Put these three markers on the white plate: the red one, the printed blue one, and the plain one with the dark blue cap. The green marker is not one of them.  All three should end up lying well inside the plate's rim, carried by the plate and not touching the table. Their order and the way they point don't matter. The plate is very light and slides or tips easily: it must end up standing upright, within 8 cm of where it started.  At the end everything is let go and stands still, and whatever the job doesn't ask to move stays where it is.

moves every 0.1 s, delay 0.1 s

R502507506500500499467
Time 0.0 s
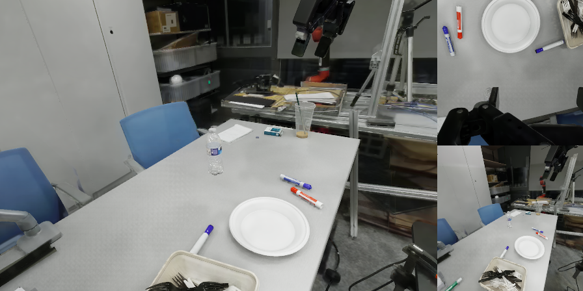C526 R541514369473596511428487432088e644454276

R505514512499500498467
R511531527499500497469
R516545541499499496480
R520559554499498495491
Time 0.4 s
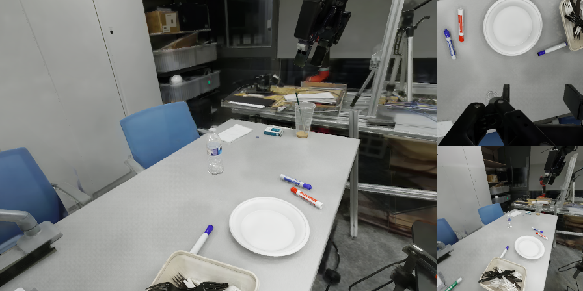C526 R542518371474596509427487433060e642453278

R521568562499498495500
R521573564499498494500
R520574564499498494500
R518575562499497494500
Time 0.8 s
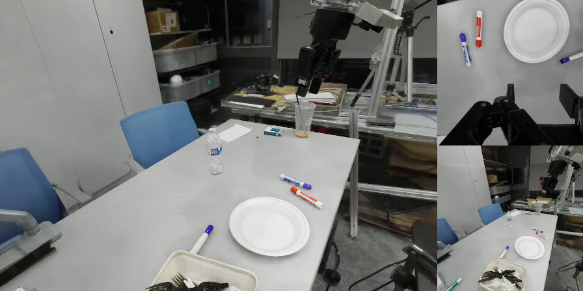C526 R551540389481598506427490433055e631452289

R516574562499497495500
R514573562499497495500
R513574563499498495500
R512576562499498494500
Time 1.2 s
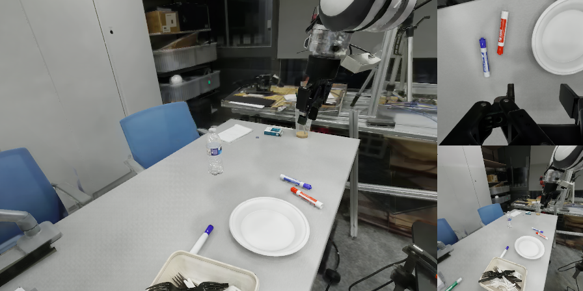C526 R557560402486599504427493432055e620454301

R512578561499497494500
R510580558499497494500
R509581555499497495500
R507577548499497495500
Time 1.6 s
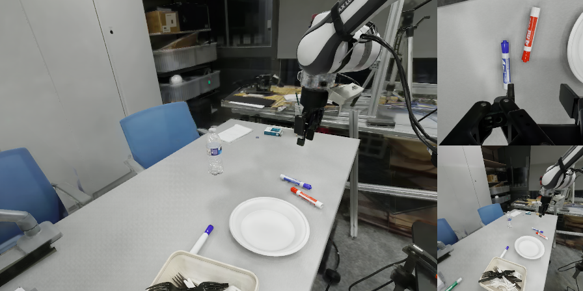C526 R562584416493600501428496431055e606462317

R504572542500497496500
R499561533500498497500
R496552527500498498500
R494538521
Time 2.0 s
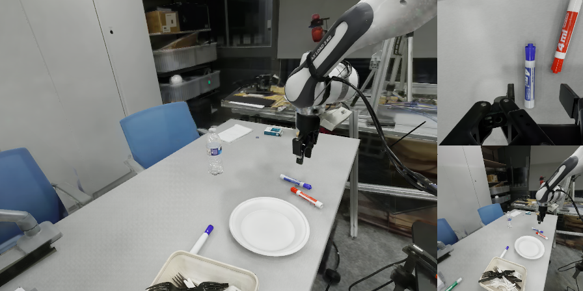C526 R566605424499600499429499430055e596473330

R494527517501498500500
R494515514
R495506511
R495500509
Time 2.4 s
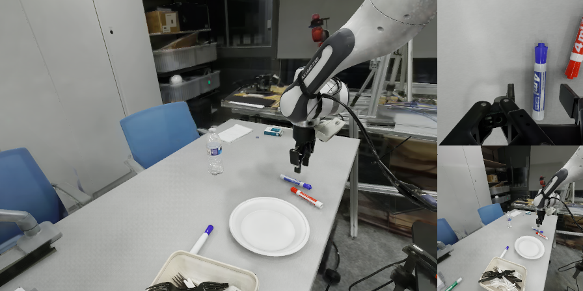C526 R566614427502600499429501429055e593480335

R495498508
R496499508
R496499507
R497500506
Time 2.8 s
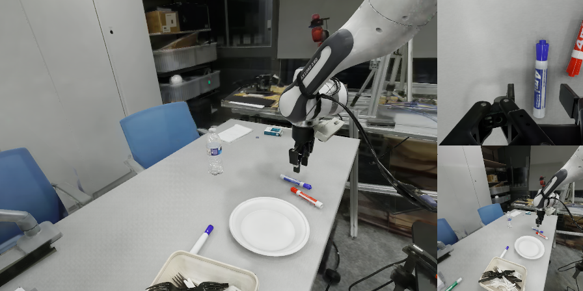C526 R565614428502600499430501429055e593480336

R498501504
R498501502
R499502501
R499501500
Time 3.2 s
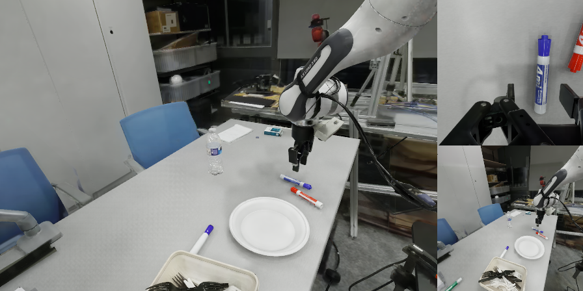C526 R565614429500600500430500429055e593480336

hold
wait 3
R499508499
R498516498
R497526498
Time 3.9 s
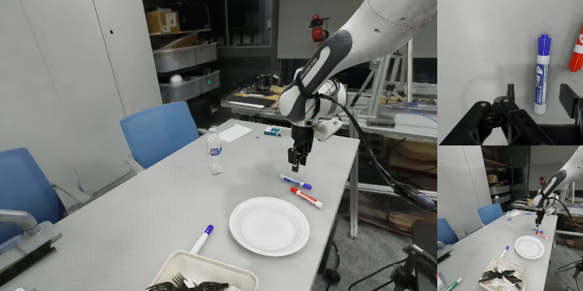C526 R564615429500600500430500429055e592481337

R498533499
R499531500
R500526502
R500518503
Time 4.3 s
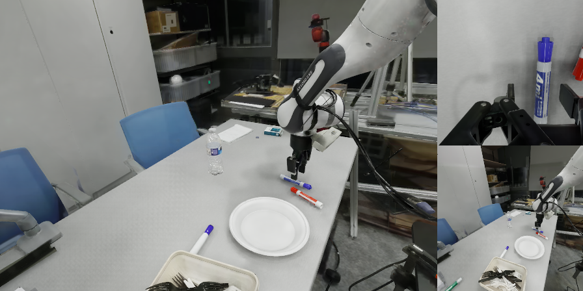C526 R564623428500600500430500429055e591485339

R500512503
R499507502
R499505502
R499503501
